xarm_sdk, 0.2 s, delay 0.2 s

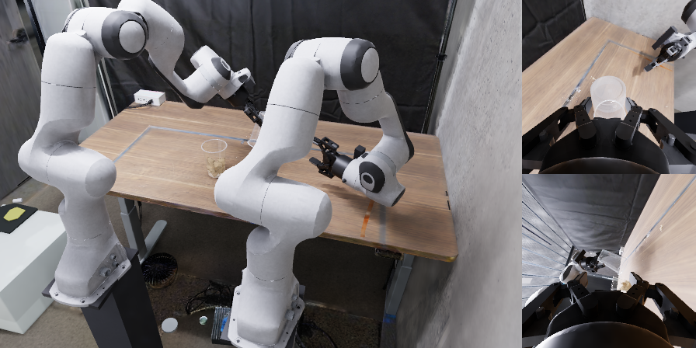R 509 -273 160, 50 86 6, 17 -3 -98, 85. L 606 -68 189, 13 -63 -76, -92 -36 14, 67. Camera -608 -390 863, 78 21 -59, 26 -97 0
right.set_servo_cartesian([508.5, -272.6, 159.6, -86.3, -9.4, -30.6])
right.set_gripper_position(850)
left.set_servo_cartesian([606.1, -67.9, 189.4, 169.9, -39.2, -62.6])
left.set_gripper_position(673)

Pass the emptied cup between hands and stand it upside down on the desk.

right.set_servo_cartesian([509.0, -271.4, 159.1, -86.2, -9.3, -30.5])
left.set_servo_cartesian([606.0, -53.7, 142.5, 181.9, -51.9, -79.3])
left.set_gripper_position(670)
